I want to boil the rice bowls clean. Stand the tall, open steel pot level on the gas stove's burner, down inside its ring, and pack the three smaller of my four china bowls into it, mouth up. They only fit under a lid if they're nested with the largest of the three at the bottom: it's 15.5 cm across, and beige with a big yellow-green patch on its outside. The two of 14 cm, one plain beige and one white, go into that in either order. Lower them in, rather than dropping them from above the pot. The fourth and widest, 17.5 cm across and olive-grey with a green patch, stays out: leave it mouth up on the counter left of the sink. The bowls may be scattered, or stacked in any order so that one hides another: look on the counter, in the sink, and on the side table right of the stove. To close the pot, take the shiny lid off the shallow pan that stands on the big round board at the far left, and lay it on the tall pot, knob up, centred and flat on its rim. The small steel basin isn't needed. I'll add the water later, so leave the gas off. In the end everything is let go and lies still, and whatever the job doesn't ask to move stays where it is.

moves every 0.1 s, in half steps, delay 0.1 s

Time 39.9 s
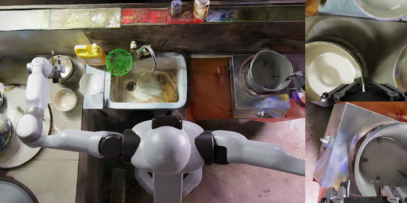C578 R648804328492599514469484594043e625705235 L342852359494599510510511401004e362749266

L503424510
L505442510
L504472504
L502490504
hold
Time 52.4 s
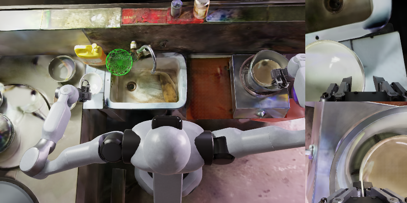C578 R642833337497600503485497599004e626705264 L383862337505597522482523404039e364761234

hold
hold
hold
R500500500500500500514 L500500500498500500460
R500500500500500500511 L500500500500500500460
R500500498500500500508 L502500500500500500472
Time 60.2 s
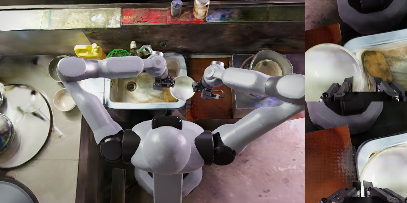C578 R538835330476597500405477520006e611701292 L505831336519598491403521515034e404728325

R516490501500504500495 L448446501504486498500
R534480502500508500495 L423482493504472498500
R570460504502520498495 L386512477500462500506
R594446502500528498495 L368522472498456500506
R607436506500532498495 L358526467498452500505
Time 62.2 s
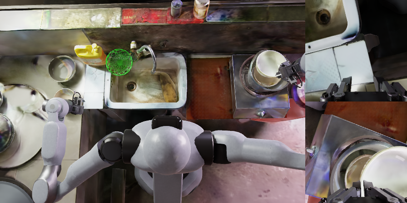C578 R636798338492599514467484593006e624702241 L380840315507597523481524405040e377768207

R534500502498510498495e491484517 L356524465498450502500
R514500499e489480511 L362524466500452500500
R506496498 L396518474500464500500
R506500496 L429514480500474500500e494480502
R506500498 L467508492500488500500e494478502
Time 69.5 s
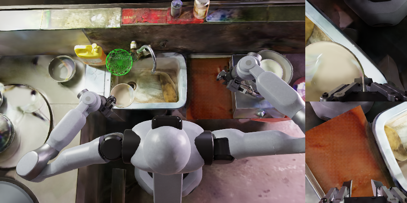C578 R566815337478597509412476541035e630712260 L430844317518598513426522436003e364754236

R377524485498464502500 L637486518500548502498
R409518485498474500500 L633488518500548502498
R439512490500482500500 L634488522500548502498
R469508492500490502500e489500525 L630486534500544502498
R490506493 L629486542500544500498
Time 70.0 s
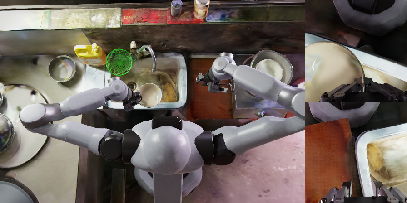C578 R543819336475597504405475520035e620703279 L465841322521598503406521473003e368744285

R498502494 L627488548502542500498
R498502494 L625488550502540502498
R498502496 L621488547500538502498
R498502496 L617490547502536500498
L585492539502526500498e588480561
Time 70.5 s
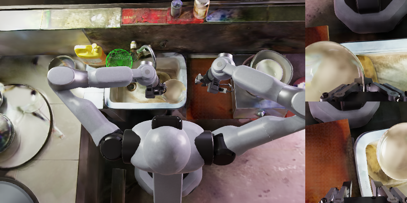C578 R542819335475597503405475519035e620703280 L497837332519598495402520510003e394738321

L558494529500516500498e562482536
L523498519502506502498
L506500508
hold
hold
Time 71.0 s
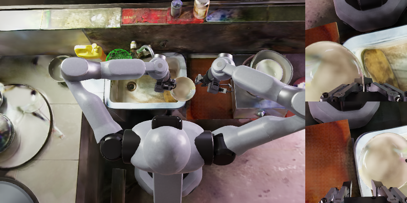C578 R542820335475597503405475519035e620703280 L507837336519598494404519520003e406736329

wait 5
R495514486
R490530471504500500500
R486550467
R484564471502500500500
R489560487
R489552491
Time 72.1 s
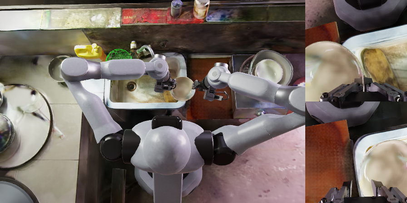C578 R539829331475597507405474518035e620706284 L507837336519598494404519520003e406736329

R496528498498500500465
R500508502498500500465
R502500506500502500476
R502500504502502500495
R502500504
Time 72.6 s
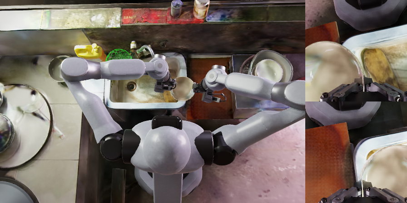C578 R538834330474597505405474518003e618708289 L507837337519598494404519520003e406736329

R502500502
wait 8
L500500500498500500532
L500500500498500500532
L500500504500500500525
L500500502502500500508
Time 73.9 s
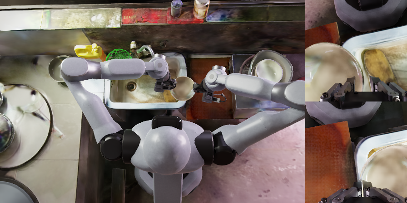C578 R538835330475597506405474518003e619708289 L507836336519598494404520520030e406735329

hold
hold
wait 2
L494474500
L488446503
L480422503500498500500
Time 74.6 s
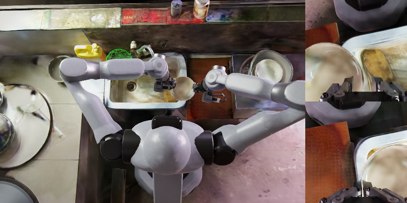C578 R538835330475597506405474518003e619708288 L506833336519598494404519519034e404734327

L472414502
R522488501500506500498 L437440492498474500512
R542476501500512500498 L404470478494450500512
R582456501498522500498 L369492460488434503522
R606440500498530500498 L355494453486428503516
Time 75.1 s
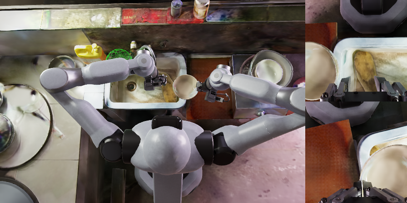C578 R544831330475597507407474524003e623710280 L490819334520598495402519493046e389729312

R621430507502536500498 L351498451486430499510
R623428509502536502498 L353502451486434497500e399554314
R621426511502538502498 L353506451486436495500e420576301
R621424513502538502498e496508394 L353504453488438495500
R627424512502538500498e468444410 L355506457490446493500
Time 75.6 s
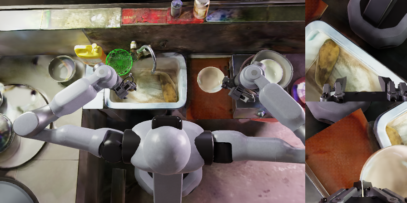C578 R574813331477596514418473551003e635724245 L451819323523597496425515436059e364742269

R637426512502540498498 L357506459489450489500
R641444513502542500498 L353506463491454489500
R647464515502544500498 L341506460490454493500
R653486513500546500498 L341508458490458493500
R653498515500546500498 L341510458491462491500
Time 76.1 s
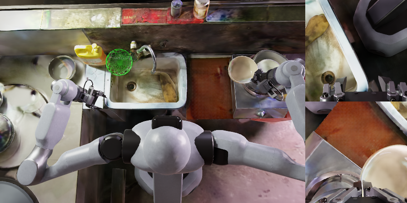C578 R608799334483596522441472576003e628713230 L414821312533594499458513410059e366754226

R647502515500546500498 L341510458491462489500
R643502515500544500498 L341510458491462489500e523452456
R607504510498532500498 L341510458493462488500e515456477
R576504503498524500498e501494516 L339512456493460488500
R534502502500512500498e497490510 L339512456495452486500
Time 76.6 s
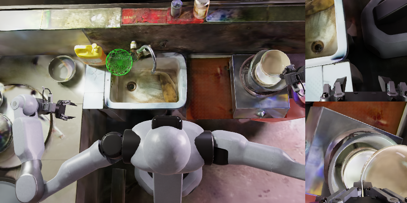C578 R639799338491596527470472591003e628712231 L376822302543590505490511401059e372745212

R516500499 L339514454495446486500
R504502496 L339516454495442488500
R504502496 L341516454497440488500
R504502496 L345516455499430488500
R504502496 L345516453501422488500
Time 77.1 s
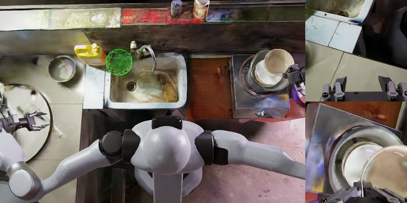C578 R642799339492596528473471592003e628711232 L337825293547584527539508408059e371741215

R504502496 L351514455503420490500
R502500498 L357514457503420490500e494540506
L371512462506420492500e503538488
L384510471510418495500
L394510468508420496500
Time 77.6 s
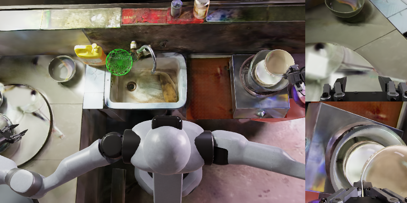C578 R642799338492596527473472592003e628711232 L302827284523578558590505458059e370747216

L398512466508422494500
L404510474508424496500
L410510473508424498500
L416508477510424501500
L419506483510426501500
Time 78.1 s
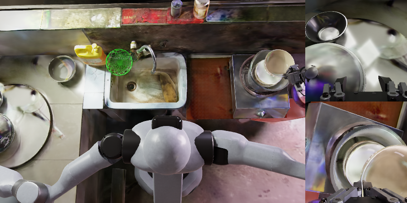C578 R642799338492596527473472592003e628711232 L273830275477574563595503531059e376752206

L425506487510428501500
L423504493510428503500
L446502499508448502500
L466500506508466500500e493516512
L482498503504484500500e493494508
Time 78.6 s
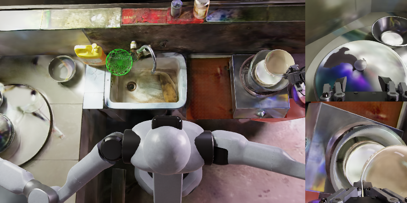C578 R642799338492596527473472592003e628711232 L254831269443569544561500579059e380764202

L498504502
hold
hold
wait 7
R498520500 L487514513
R498538498498498500498 L475528524
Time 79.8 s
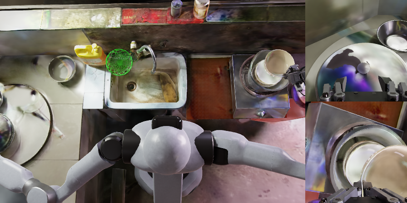C578 R642800338493596528473472592003e628712232 L253832270441569542558500582059e378763204

R496572496 L466542534
R496590498 L460550532e460494567
R494590494 L463546524e464490564
R494576496 L469540510
R496556498 L482524497
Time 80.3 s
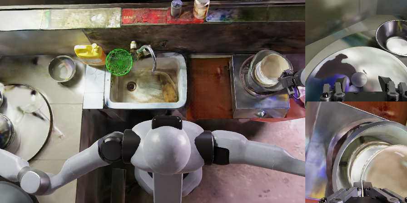C578 R643816338493596527472472592003e631716234 L245841279441569543559500581059e371763217

R496544498 L494508496
R496528498
R496520498
R498512498 Le496490502
R496508498 Le496490502
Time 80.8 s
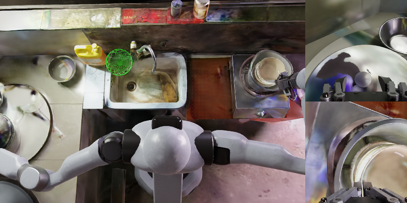C578 R642824338492596526472472592003e632719236 L243843278441569542558500581059e369764220

R498506500
R496504500
R496504500
hold
hold
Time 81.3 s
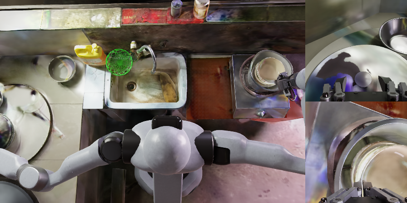C578 R642824338492596526473473592003e633719236 L243843278441569542558500582059e369763220

hold
hold
hold
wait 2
R500500500500500498514 L500500502500502500460
R500500500500500498511 L500500502500502500460
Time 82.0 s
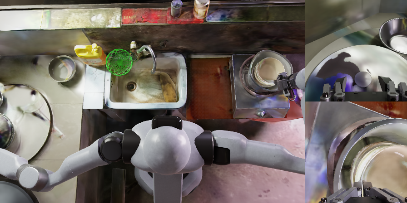C578 R642825338492596526472473592004e633719236 L243843278441569542558500581054e369763220

R500500500500500500508 L498500498500500500460
L500500498500500500471
L500500498500500500471
L500500498500500500471
hold
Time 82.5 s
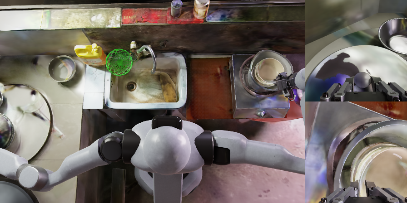C578 R642825338492596527472472592013e632719236 L243843278441569542559500581030e369762220

R502480498 L500480500
R502460498 L500458500
R508432504 L496444504
R512420505 L496444508
R517426509 L498466506
R514442507 L498484504e498476500
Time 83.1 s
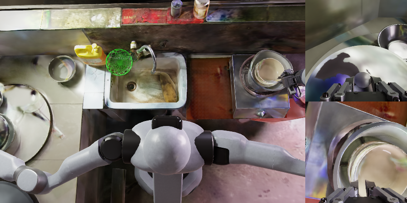C578 R643812338492596526472473592013e631715234 L243835278442570542558500581030e369759218

R508470504 L500494504e496480502
R504488502 L498496502
L498496506
L498496508
L498496506
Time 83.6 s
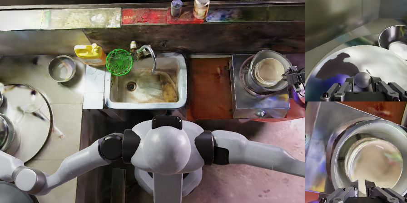C578 R644806339493596527473472592013e630714233 L243834277442570542558500581030e369756218

L498496504
hold
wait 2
L526500504500508500490
L555500507500518500490
L603502510500532500490
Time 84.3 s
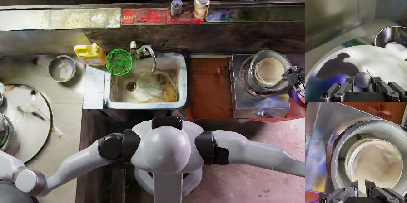C578 R644806339493596527472472592013e630714233 L246833279443569545562500579030e371755215

L637500514500544500490
L660500520500550498490
L662498524500550500490
L662498522500548500490
L662500520498548498490
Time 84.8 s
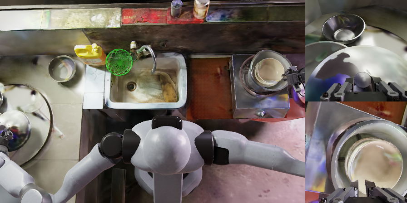C578 R644806339493596527472472592013e630714233 L281833283464569563587500549030e383748197

L662502520498548498490e553500449
L660502520500548500490e553516451
L658502522504546500490
L660506524502546498490
L663514518500546498490e538510470
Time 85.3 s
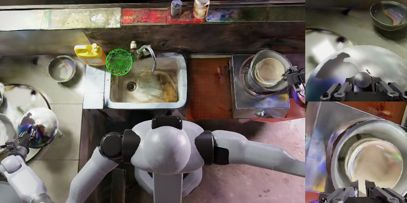C578 R644806339493596527472472592013e630714233 L321834288494569572600501508030e394745186

L661516514500544498490e540520470
L660512520502542498490
L664512522502544498490
L665512518500544498490e525512484
L663514516500542498490e523522485
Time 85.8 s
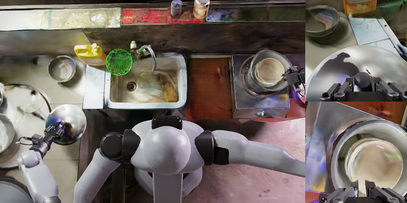C578 R644806339493596527472472592013e630714233 L361837292523569568595501468030e401746181

L664510522502540498490
L668510520502540498490
L667510516500540498490
L665512516500540496490e494520504
L667510518500538496490e485530509
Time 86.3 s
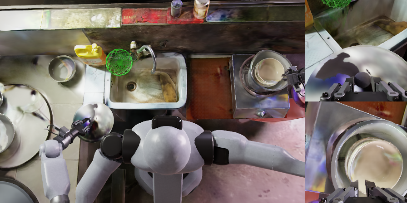C578 R644806339493596527472472592013e630714233 L400841295545570556577501437030e402748180

L668508520502536498490
L669508518502538498490
L671508516500538496490
L671506516500536496490
L671506514500534496490
